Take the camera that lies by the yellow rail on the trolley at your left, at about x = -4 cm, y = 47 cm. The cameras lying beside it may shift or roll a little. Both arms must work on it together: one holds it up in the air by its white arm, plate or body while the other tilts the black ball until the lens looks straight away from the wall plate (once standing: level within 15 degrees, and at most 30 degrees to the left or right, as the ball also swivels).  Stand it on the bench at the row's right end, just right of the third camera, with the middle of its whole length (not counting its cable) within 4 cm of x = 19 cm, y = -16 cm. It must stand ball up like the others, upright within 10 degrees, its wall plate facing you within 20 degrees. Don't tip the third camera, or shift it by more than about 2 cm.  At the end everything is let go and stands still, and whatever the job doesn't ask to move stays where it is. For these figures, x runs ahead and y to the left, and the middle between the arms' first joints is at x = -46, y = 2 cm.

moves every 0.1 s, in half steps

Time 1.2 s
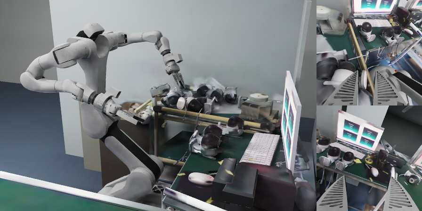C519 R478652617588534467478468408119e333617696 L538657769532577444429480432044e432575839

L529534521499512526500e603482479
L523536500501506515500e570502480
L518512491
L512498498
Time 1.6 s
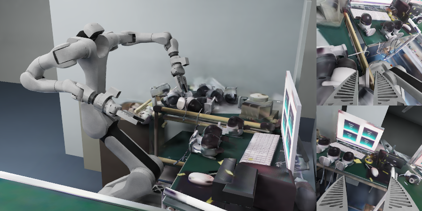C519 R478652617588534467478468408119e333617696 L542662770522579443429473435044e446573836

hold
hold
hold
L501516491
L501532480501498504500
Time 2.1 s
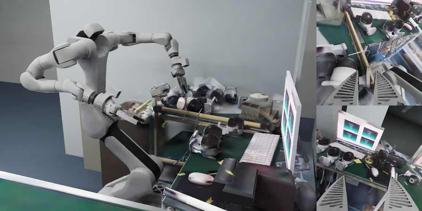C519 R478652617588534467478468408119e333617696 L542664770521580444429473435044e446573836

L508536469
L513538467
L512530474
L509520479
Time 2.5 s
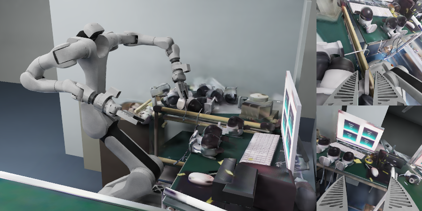C519 R478652617588534467478468408119e333617696 L543672765520580444430472434044e451574834

L507518485
L505520485e509516496
L504520488e506518498
L500500500500500500500
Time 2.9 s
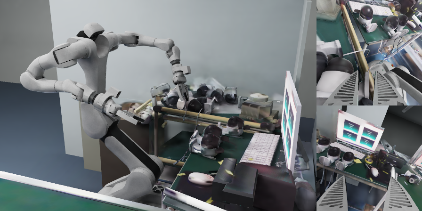C519 R478652617588534467478468408119e333617696 L543675763520581444430472434044e453574833

L500500500
L506492498
L504494499
hold
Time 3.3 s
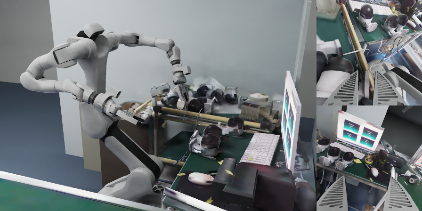C519 R478652617588534467478468408119e333617696 L543675763520581444430472434044e453574833

hold
L503498497499500498485
L504498492499500496485
L505502490499500496493
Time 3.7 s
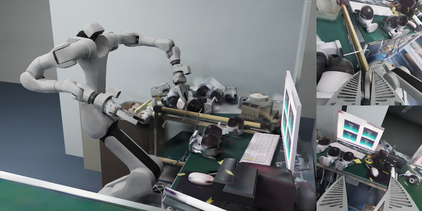C519 R478652617588534467478468408119e333617696 L544675763521580444430472434028e453574833

L502508489
L501508491
L502506493
L502502495
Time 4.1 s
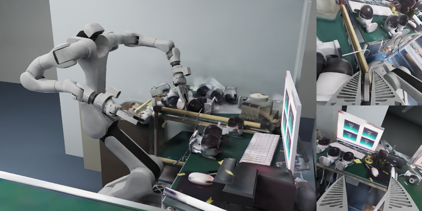C519 R478652617588534467478468408119e333617696 L544676762521580444430473434028e453574833

L501500497e500512500
Le498512501
L505492496
L501498497
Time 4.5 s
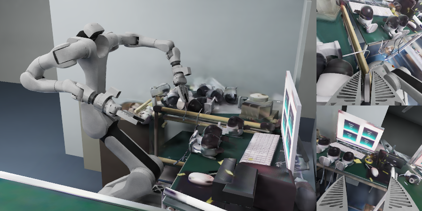C519 R478652617588534467478468408119e333617696 L544676761521580444430473434028e453576833

L497502499
hold
hold
hold
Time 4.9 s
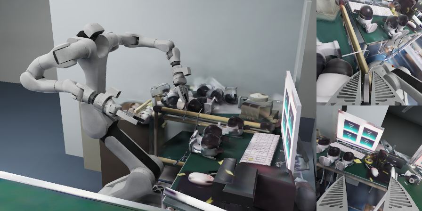C519 R478652617588534467478468408119e333617696 L544676761521580444430473434028e453576833

hold
hold
L500502500500500500471
L500502500500500500471
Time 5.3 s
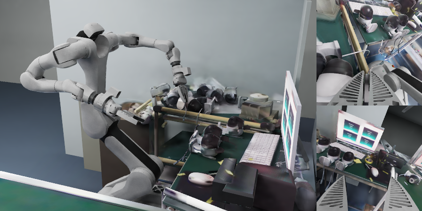C519 R478652617588534467478468408119e333617696 L544676761521580444430473434014e453576833

L499500498500500500486
L499500498500500500486
L499500498500500500486
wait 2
L499482498
L499466496
L502450495
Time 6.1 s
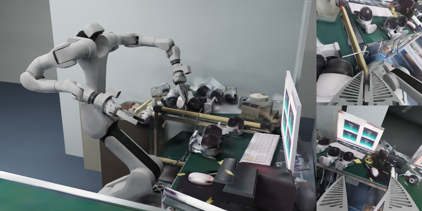C519 R478652617588534467478468408119e333617696 L544672761521580444430473434014e452575833

L502444493
L496420484497502497490
L491400476496504495490
L466416442489514476490
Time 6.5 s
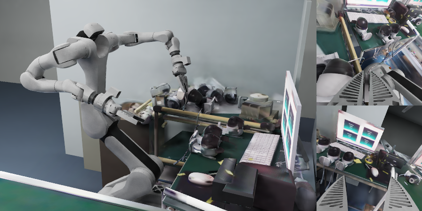C519 R478652617588534467478468408119e333617696 L542657757523578442427475437014e447575835

L442438413483522461490
R499494513509496495500e492492495 L426464399480526452490
R500486528517492489500e489486498 L428478399479528448490
R499480548526484484500 L420486395477530449490
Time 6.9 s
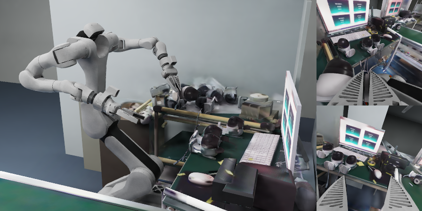C519 R478650620590532471479474406119e332616695 L530651740532563430412492453014e429585839

R496476557533482479500 L422480395477530449490e408558494
R492474559534482477500 L422478395475528450490e427554489
R492476559534482477500e485490489 L424474394475528450490
R494476558537480478500e483496477 L425474398477528449490
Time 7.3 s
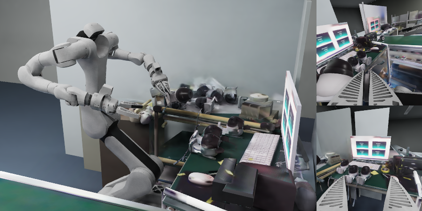C519 R477643634598519493492505400119e331613696 L511650715533536413406523474014e415598837

R495476562537478478500 L425474398477528449490
R495472562534480477500 L431476400476528447490
R496470557534482477500 L431476402478530446490
R496470559536480476500e499516481 L434474403478530446490
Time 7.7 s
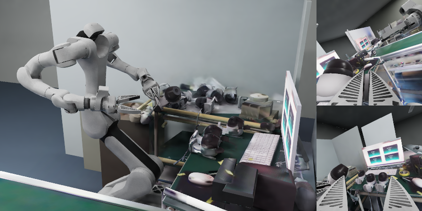C519 R476638645600505509507527404119e330615694 L496649696523515404413548487014e418609833

R496470559536480476500e501520480 L435474400476528447490
R497472561534480477500 L442474407477526449490
R498470558534480477500 L446472413478524453490e563580446
R498474546529484481500 L465474436482518464490e552558455
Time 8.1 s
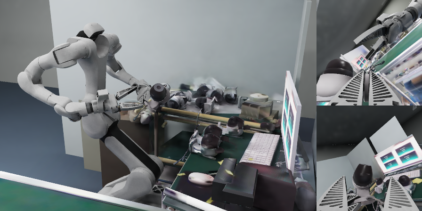C519 R475632658596482522528549418119e332619691 L480647675503495400435576494014e430628823

R498480535522488483500 L477480455488514473490
R501490519512494491500 L494486479493506486490
R501496504 L502488495
L504494500
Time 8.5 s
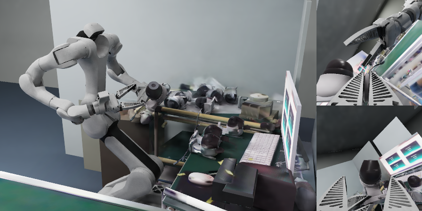C519 R475630662594476524534553422119e333621691 L478645670498491400442581494014e434632819

L501496502
L501496502
L501496502
hold
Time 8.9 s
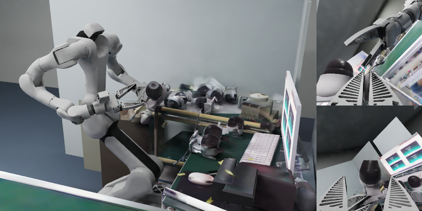C519 R475630662594475524534553423119e333622691 L478645670498491400442581494014e434632819

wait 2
R520498501499498496500
R540496500498498494500
R559494504
R566490510497498497500
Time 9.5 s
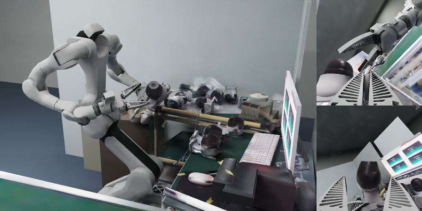C519 R484629662593473525536552423119e338628689 L478645670498491400442581494014e434632819

R553488510
R539490507
R518498504
R507498502
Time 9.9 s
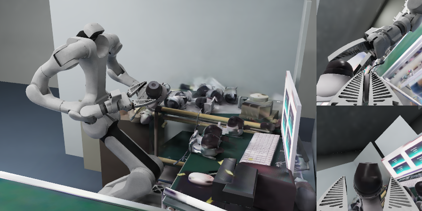C519 R490627663592472526538552423119e342633687 L478645670498491400442581494014e434632819

hold
hold
hold
hold
hold
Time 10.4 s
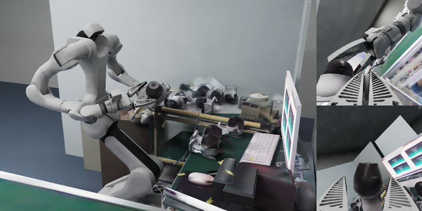C519 R490627664592472526537551423119e342633687 L478644670498491400442581494014e434632819

hold
R500502500500500500460
R500502500500500500460
R500502500500500500460
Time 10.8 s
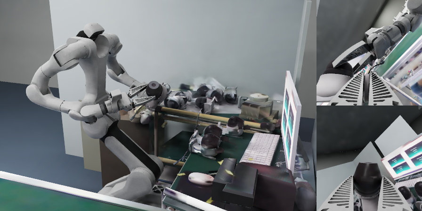C519 R490627663592472526537551423076e342633687 L478644671498491400442581493014e434632819

R498500501500500500460
R498500501500500500460
R498500501500500500460
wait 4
R500500500497494503490 L503500501503500497490
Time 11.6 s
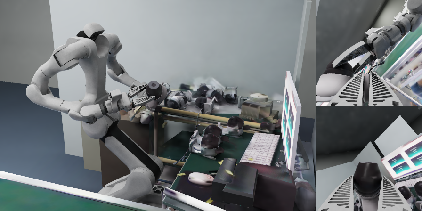C519 R490627663593472526537551423076e342633687 L478644671498491400442581494014e434632819

R500500500493490505490 L505502502504502494490
R502498499488484509490 L508502505507504491490
R504496499485480510490 L512502508508506486490
R504492500481478511490 L514500510509506484490
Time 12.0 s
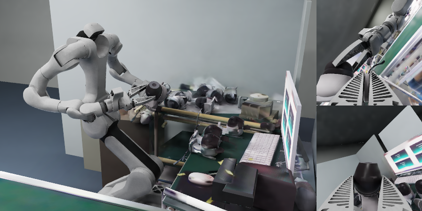C519 R490627663590482539543547423076e342637675 L479646672494496400447585500014e437630821

R504494500479476512490 L514502510511506483490
R504494500475478514490 L514500510511506483490
R505492502474480512490 L514500510511506483490
R505492502476482511490 L514498510510506486490
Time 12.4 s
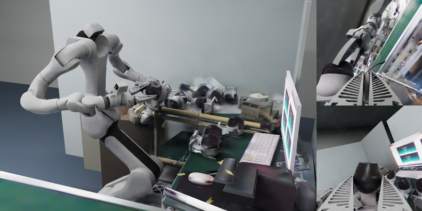C519 R490627662585498553550538422076e345642655 L482646674490505401457590508014e442627822

R505490502476484511490 L512498508510506486490
R503490503480488510490 L509498507508504486490
R503492503483492506490 L508498505507504489490
R503496501491496504490 L503500501504502494490
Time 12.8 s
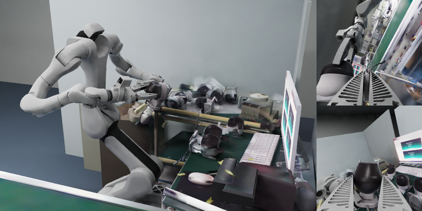C519 R491626662580510559553531422076e350643641 L484646675489510401464592514014e446624823

R501494502
R501496502
R501496502
R501496502
R501496502
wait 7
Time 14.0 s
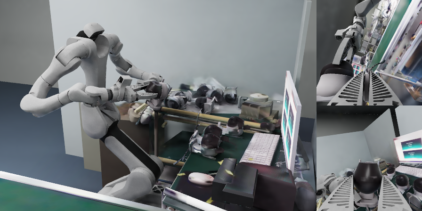C519 R491626662580511559554531421076e351643640 L484646675489510401465593514014e446624823

R499496503502498499540
R499496503502498499540
R501498502502500499539
R502498499500500500514
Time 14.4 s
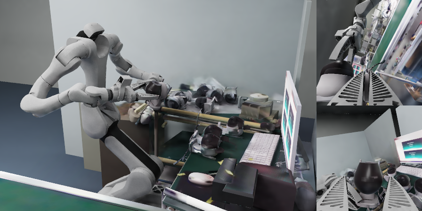C519 R491626663580510560554531422116e351643640 L484646675488510401465593514014e446624823

R501498497500500500505
hold
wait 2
R508504504502502495500 L497500497496498508490
R514506510503502490500 L491500493490494514490
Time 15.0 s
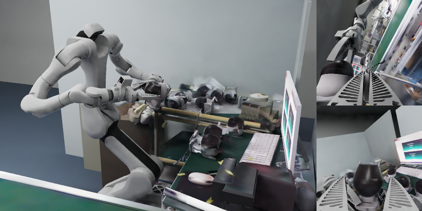C519 R492626664580508559555531422118e351643642 L483646675489509401462592512014e445625823

R518512515505502485500 L486494486483490523490
R520516518506502483500 L481496484481488529490
R519522516508504480500 L483494483481486530490
R516524515508504480500 L486492484481484530490
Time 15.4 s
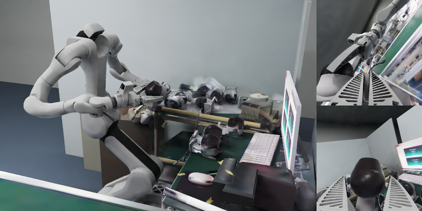C519 R495629667581497559557528423118e350645650 L479645672495496400448585500014e437630821

R511522511507502485500 L488492485484488525490
R507520508506502487500 L489492487486490520490
R504512505504502492500 L500496494493494511490
hold
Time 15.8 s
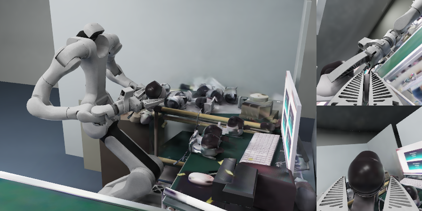C519 R497632669581487557558526423118e351646657 L476644669502487401437577489014e429634818

L504500500
L504498500
L504498500
hold
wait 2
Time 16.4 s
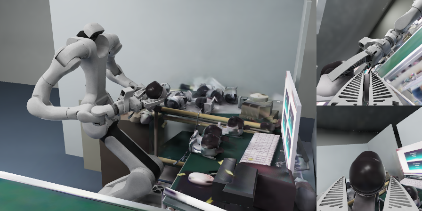C519 R497632669581487557558526423118e351646657 L477644669502487401436576489014e429634818

R500500500498500501460
R500500500498500501460
R500500500500500500460
R500500500500500500460
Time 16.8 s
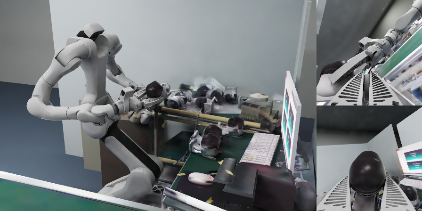C519 R497632669581487557558525423097e351646657 L477644669502487401436576489014e429634818

R500500500500500500460
R500500500500500500460
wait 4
L500500500500500500523
L500500500500500500523
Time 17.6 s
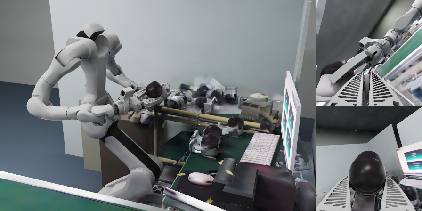C519 R497632669581487557558525423097e351646657 L477644669502487401436576489016e429634818

L500502500500500500519
hold
hold
hold
hold
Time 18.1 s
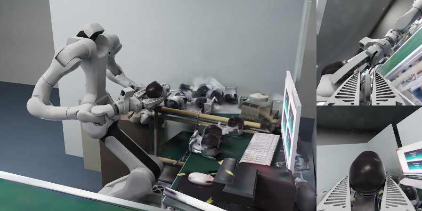C519 R497633669581487557558525423097e351646657 L477643669503487401436576488034e429633819

L496502517
L492500535
L486504559
L480506573
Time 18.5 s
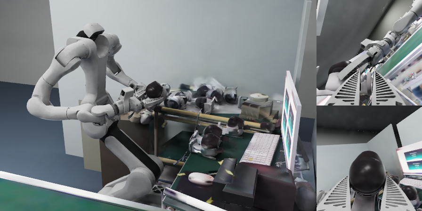C519 R497633669581487557558525423097e351646657 L476643676503487401437577488034e428630822

R511506485498504505490 L479506581
R523512470495510510490 L477506581
R545520443489518517490 L480508565
R559528424485524523490 L484506549
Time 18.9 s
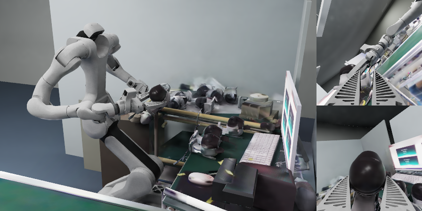C519 R502636663586495551550527418097e352646655 L473643691502487401437577488034e423621828

R570532412482530526490 L491502527
R575534408480532527490 L495502508
R575532404479532529490
R578530400479532529490 Le507490506
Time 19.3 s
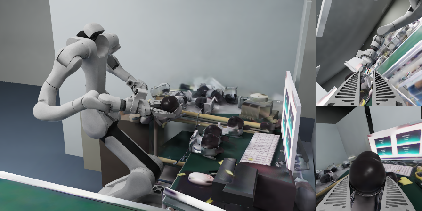C519 R516645644593520530525524406097e363651647 L472644694502487401437577489034e422619829

R579526402478532527490 Le508490505
R579526402478532527490 L498506501
R579528402480530527490
R578532400483530528490
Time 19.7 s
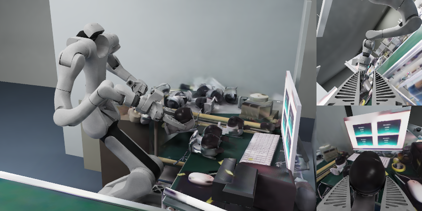C519 R532656623589546502496512401097e392655640 L472643694502487401437576488034e423618829

R566536413486526525490
R554536433489520521490
R545566443493516526490
R541588438492516531490
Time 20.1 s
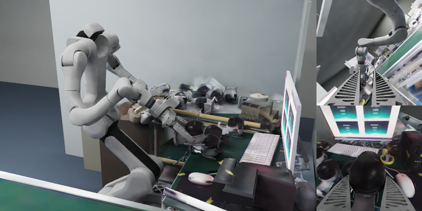C519 R542670612578562488482504402097e411651635 L472644694502487401437576488034e424618830

R532580454496510525490
R521562471498506518490
R512550481500504513490 Le508490505
R508542486500502511490e512484468 Le508490505
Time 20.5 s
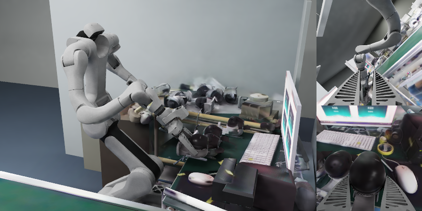C519 R546683608569571486479502402097e419648633 L472644694503487401437576488034e424618830

R507522489500502506490e503486469
R502500476
R502492482
R501494491
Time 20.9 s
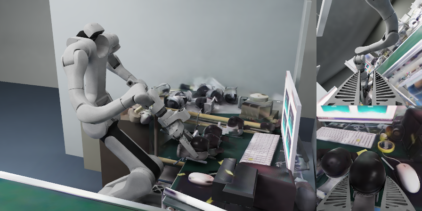C519 R546686608567573487479502402097e419646629 L472644694502487401436576489034e425617830

R501496491
R501496491
R502496493
R502496493
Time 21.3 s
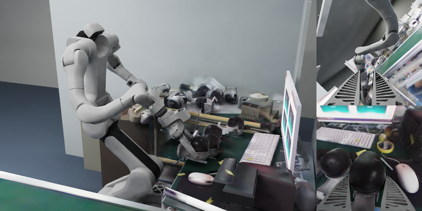C519 R546685608567573486478501402097e419646629 L472644695503487401437576488034e425617830

R500498496
hold
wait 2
R498514501501498502490
R498526501502494506490
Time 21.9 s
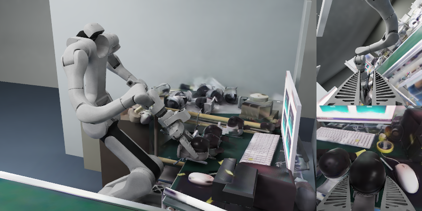C519 R546687607567573487479502402097e419646628 L472644694502487401437576488034e425617830

R499530503500494506490
R500524496e486486463
R500522500e481486460
R497516486
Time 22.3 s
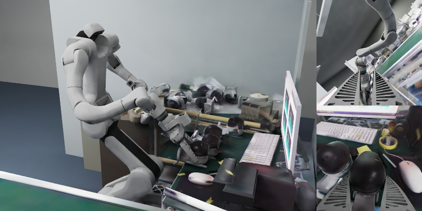C519 R546692607566575488481501402097e417644622 L472644694502487401437576488034e425617830

R497508493
R498506505
R498506507
R498506507
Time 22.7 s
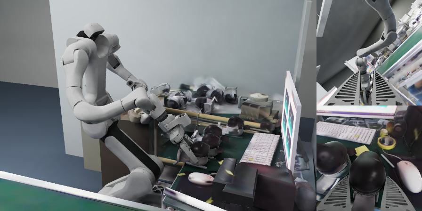C519 R546692607566574488480501402097e416644622 L472644694502487401437576488034e425617830

R498504507
R499504503
hold
hold
